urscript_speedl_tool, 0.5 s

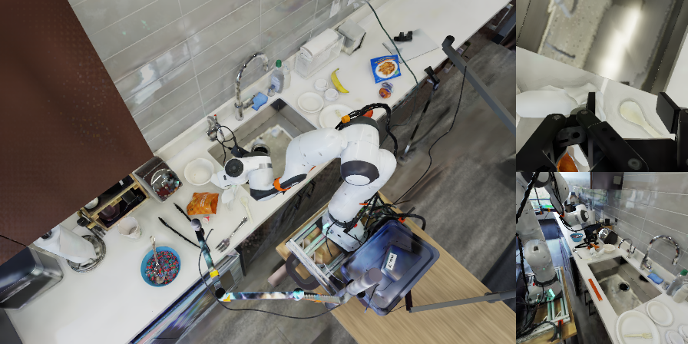R -62 1366 663, 6 94 34, 88 11 -47, 63. Camera 1713, 0 89 46, 100 0 0

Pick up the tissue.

speedl(in_tool([-0.074, -0.053, 0.078, 0.00, 0.03, -0.21]), a=5)
rq_move(66)
